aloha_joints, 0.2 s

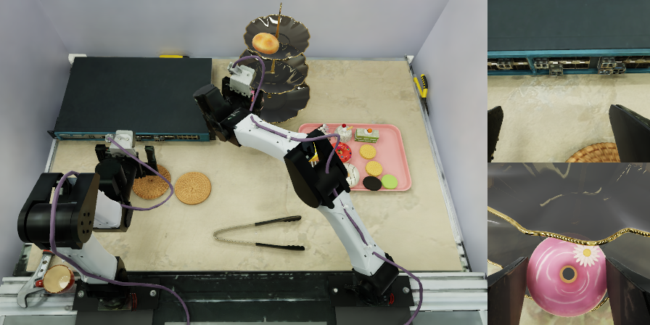R joints 44 141 113 -11 69 33, 517 -27 95, 83 -50 -25, -50 -86 7, 63. L joints -1 97 14 70 0 2, 369 299 53, 97 -2 -23, -2 -100 -3, 88. Camera -147 16 954, 47 -2 -88, -2 -100 1
[-0.010, 1.685, 0.240, 1.220, 0.003, 0.040, 1.00, 0.765, 2.464, 1.979, -0.193, 1.209, 0.583, 0.72]

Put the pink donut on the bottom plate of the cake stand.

[-0.010, 1.685, 0.240, 1.220, 0.003, 0.040, 1.00, 0.744, 2.505, 2.002, -0.096, 1.144, 0.537, 0.70]
